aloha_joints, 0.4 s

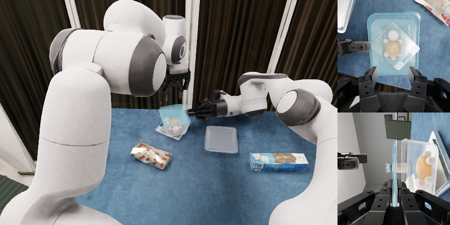R joints -19 75 30 -65 51 91 -85, 644 -1 97, -28 96 0, -1 -1 -100, 7. L joints -18 30 4 -94 -2 124 106, 656 76 178, 0 0 -100, -27 96 0, 50. Camera -201 48 824, 76 4 -65, 5 -100 -1
[-0.314, 0.529, 0.067, -1.648, -0.041, 2.169, 1.845, 0.59, -0.324, 1.317, 0.523, -1.134, 0.892, 1.594, -1.485, 0.09]

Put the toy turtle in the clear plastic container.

[-0.314, 0.529, 0.067, -1.648, -0.041, 2.169, 1.845, 0.59, -0.315, 1.352, 0.525, -1.082, 0.891, 1.584, -1.480, 0.00]
